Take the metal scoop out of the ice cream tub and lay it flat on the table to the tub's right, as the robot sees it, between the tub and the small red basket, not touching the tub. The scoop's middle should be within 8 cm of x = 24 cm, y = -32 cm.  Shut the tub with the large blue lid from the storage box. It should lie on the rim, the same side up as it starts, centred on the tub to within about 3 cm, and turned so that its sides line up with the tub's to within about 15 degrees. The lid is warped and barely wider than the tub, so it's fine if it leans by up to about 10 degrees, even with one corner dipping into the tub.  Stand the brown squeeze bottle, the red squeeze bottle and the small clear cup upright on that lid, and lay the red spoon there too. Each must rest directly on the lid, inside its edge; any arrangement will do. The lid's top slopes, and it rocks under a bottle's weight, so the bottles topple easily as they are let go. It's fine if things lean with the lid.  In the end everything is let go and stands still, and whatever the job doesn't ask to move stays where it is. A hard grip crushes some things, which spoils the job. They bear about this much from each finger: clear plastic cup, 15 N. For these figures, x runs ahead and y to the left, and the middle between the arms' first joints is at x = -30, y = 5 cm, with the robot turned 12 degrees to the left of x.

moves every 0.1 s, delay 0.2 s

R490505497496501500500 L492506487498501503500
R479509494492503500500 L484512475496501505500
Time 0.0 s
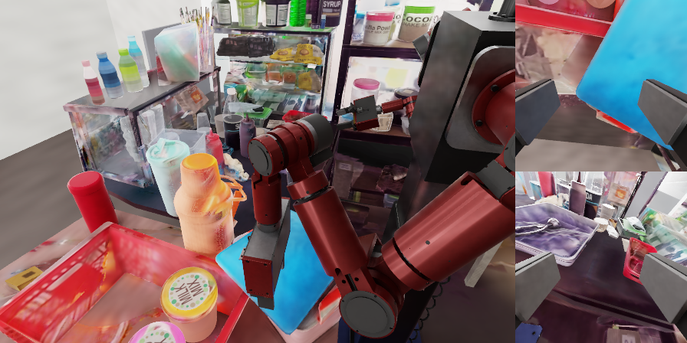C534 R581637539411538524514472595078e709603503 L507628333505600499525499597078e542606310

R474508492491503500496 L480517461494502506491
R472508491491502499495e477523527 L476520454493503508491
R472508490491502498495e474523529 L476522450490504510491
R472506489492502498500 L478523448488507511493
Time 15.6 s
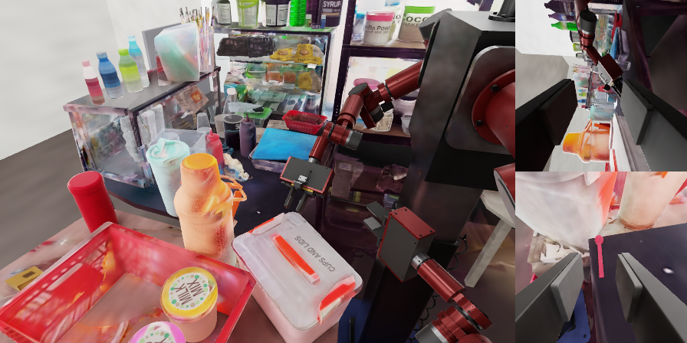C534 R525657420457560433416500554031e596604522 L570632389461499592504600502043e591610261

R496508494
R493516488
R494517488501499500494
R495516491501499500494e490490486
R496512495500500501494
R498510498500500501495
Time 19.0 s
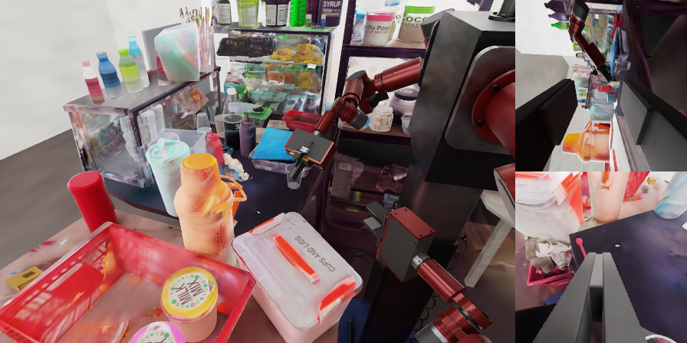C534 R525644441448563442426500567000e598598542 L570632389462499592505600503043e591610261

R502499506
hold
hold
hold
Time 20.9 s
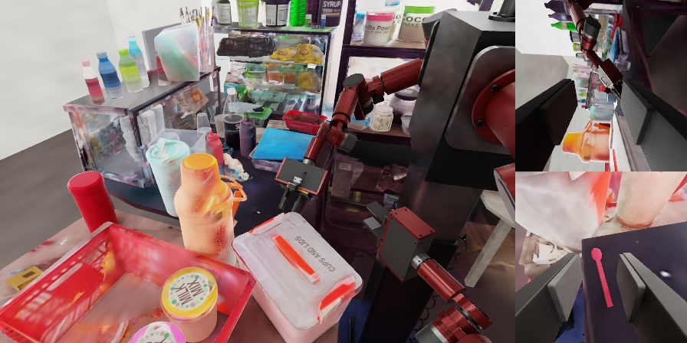C534 R520660419458562434416501554033e588595519 L570632389462499592505600503043e591610261

R496514493500500500494
R498510496500500500495
R499507498e497496493
R500504499
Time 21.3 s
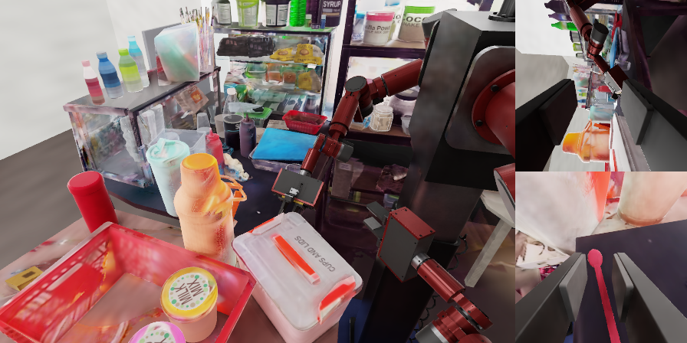C534 R518666415458561433416501554023e587595511 L570632389462499592505600503043e591610261

R500503500
R500502500
R500502500501499500494
R500501500501500500494
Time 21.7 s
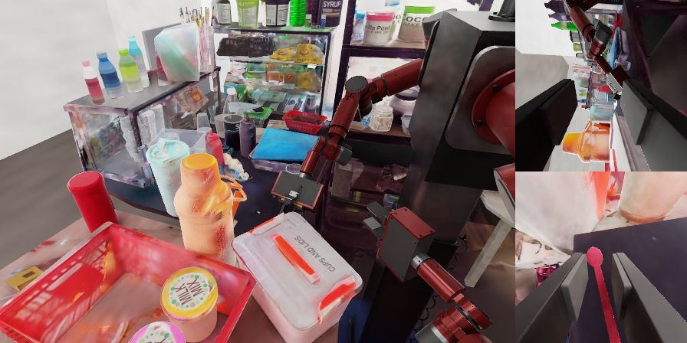C534 R518668414458561433416501554022e587594509 L570632389462499592505600503043e591610261

R500500500500500501489
R501500499499500500490
R500500500500500500494
R500500500500500500495
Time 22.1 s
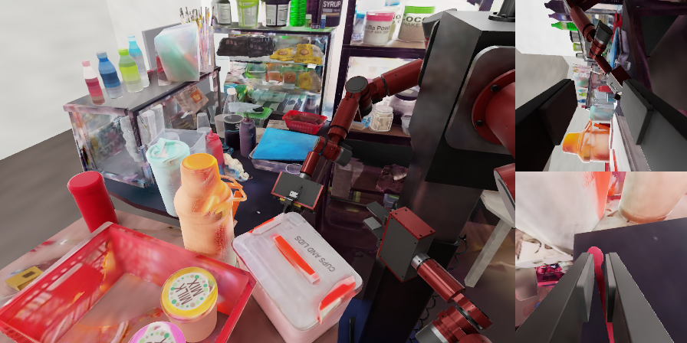C534 R518668414458561433416500554009e587594509 L570632389462499592505600503043e591610261

R500500500500500500495
R500500500500500500495
R500500500500500500495
R500500500500500500504
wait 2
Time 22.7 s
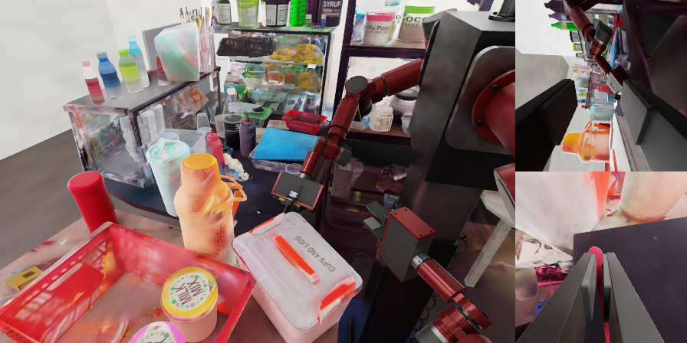C534 R518668414458562433416500554006e587594509 L570632389462499592505600503043e591610261

hold
R501486504500500500507
R502472509
R500462515
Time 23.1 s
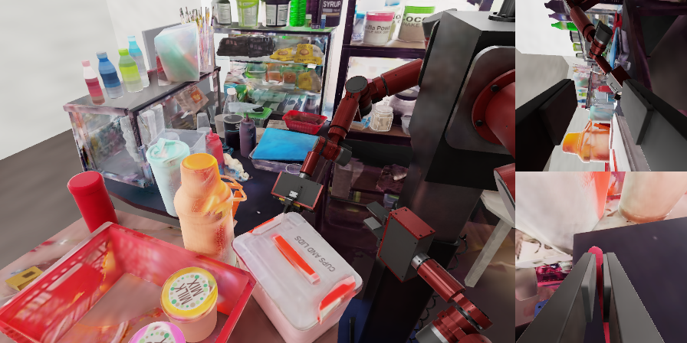C534 R518667415458562434416500554006e587594510 L570632389462499592505600503043e591610261

R501457520
R501462531500505500500
R502470539501511500500
R504480547501514499500
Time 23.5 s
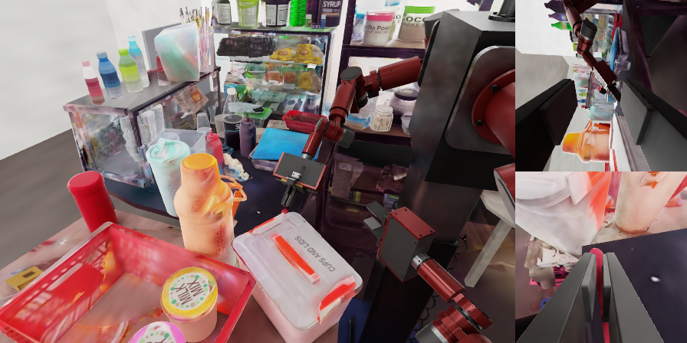C534 R519652422457562434416500555006e586590524 L570632389462499592505600503043e591610261

R506487554501516498500
R506491556501517497500e533525528
R506492556501517497500e533525523
R507494551500517498500
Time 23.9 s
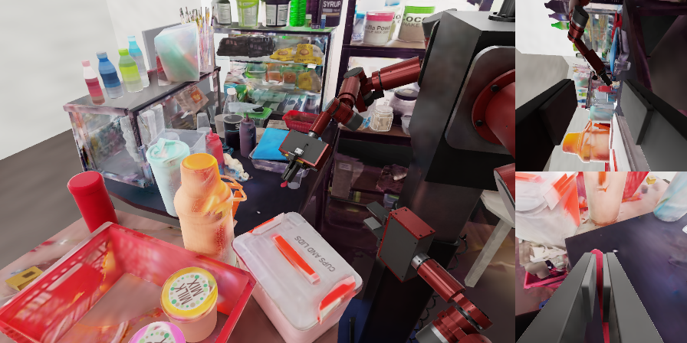C534 R521643443445565447430499572006e594595539 L570632389462499592505600503043e592610261

R506496550501517498500
R506498549501513498500
R506499549501510499500
R506504552502511499500e527507519
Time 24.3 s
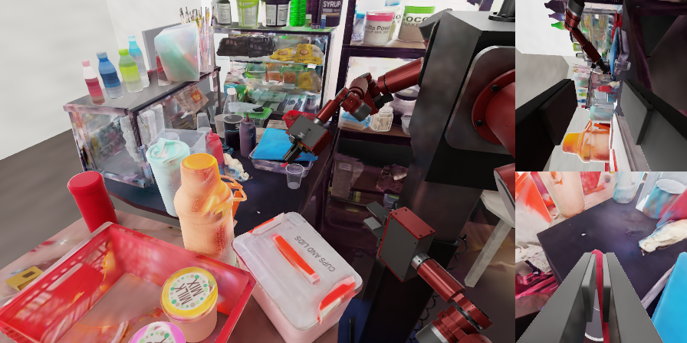C534 R523641466436567464450500587006e606602548 L570632389462499592505600503043e592610261

R505507552501511498500e528508515
R505507541500509498500
R504505533501508499500
R503509517501504500500
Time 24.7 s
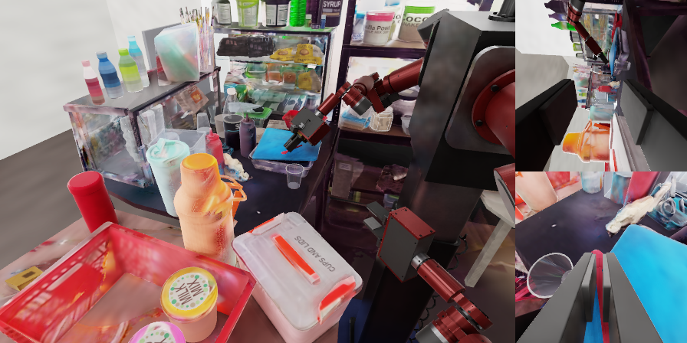C534 R525642488432569475465499594006e616604556 L570632389462499592505600503043e592610261

R502513504
R502511501
R501507500
R501504500500500500514
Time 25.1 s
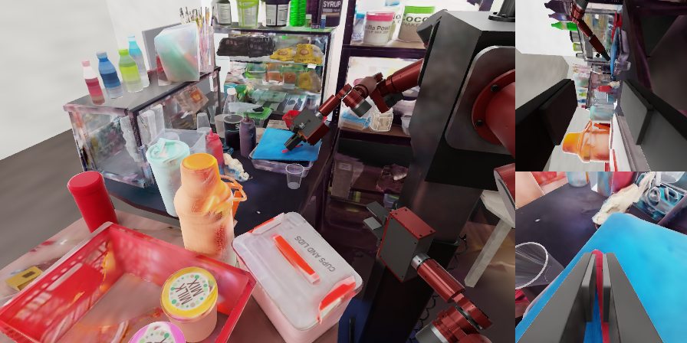C534 R526646494431569479469498595006e620605558 L570632389462499592505600503043e592610261

R501503500500500500512
hold
hold
hold
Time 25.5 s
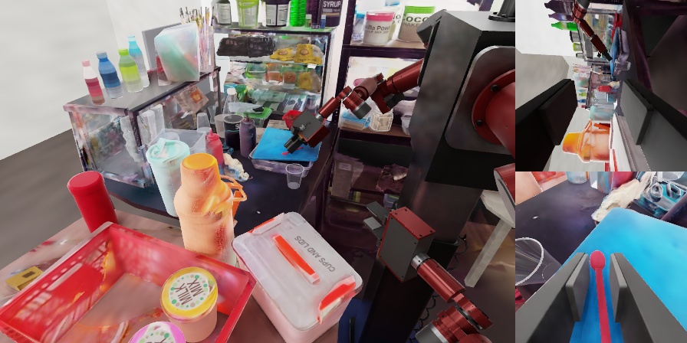C534 R526647494431569480469498595019e621605558 L570632389462499592505600503043e592610261

hold
R503488494501499497506
R506476488502497494506
R505480479504493490517
R505489472506490485515
R505495466508489482521e452484467
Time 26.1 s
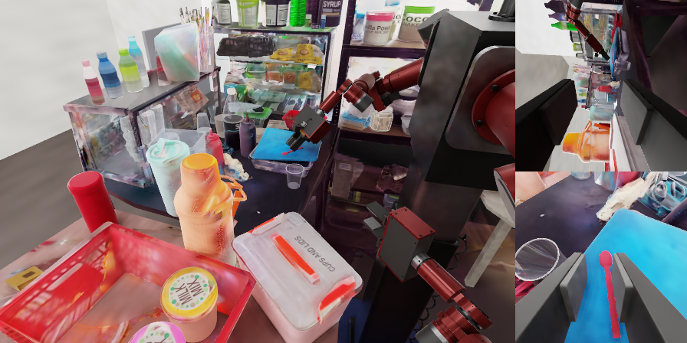C534 R529643491438576480466498594029e614602556 L570632389462499592505600503043e592610261

R504498462509488482517e454487455
R505502461507488482518
R503504466507490483514
R498511478504495492500e485500466
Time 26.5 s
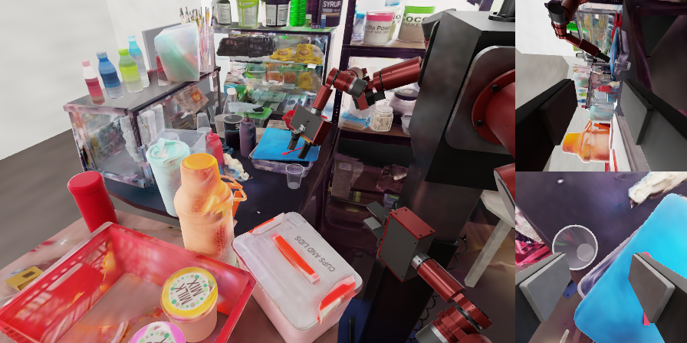C534 R532643477466592482451498587062e596595543 L570632389462499592505600503043e592610261

R494518487e502515480
R500515493
R501504498
hold
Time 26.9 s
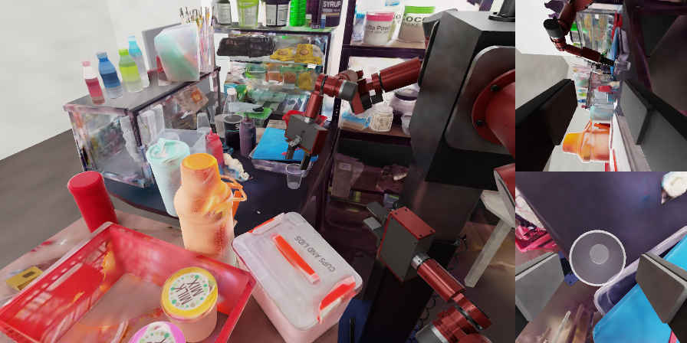C534 R531648469477596485445500584070e590594531 L570632389462499592505600503043e592610261

hold
R499505499
R498510498
R498511498
R498510498
